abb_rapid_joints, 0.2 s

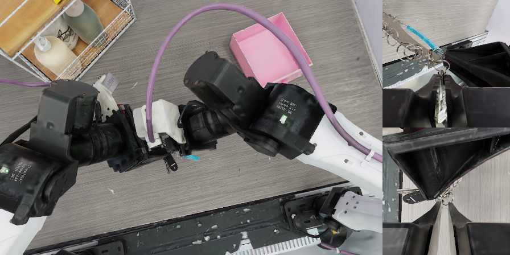R joints 45 89 82 -44 -34 -33, 218 23 231, -3 77 -64, 100 2 -2, 12. L joints -32 80 75 -55 28 -53, 207 52 243, 14 -64 -76, 17 -74 65, 5. Camera 141 5 764, 18 -4 -98, -22 -98 0
T_ROB_R: MoveAbsJ [44.8,88.9,81.6,-43.6,-34.1,-33.1], vmax, fine, tool0;
T_ROB_R: g_MoveTo 12.4;
T_ROB_L: MoveAbsJ [-32.3,79.5,75.4,-54.9,27.6,-53.3], vmax, fine, tool0;
T_ROB_L: g_MoveTo 4.8;

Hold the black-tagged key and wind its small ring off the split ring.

T_ROB_R: g_MoveTo 12.3;
T_ROB_L: MoveAbsJ [-32.3,79.5,75.2,-54.7,27.2,-53.3], vmax, fine, tool0;
T_ROB_L: g_MoveTo 0.0;
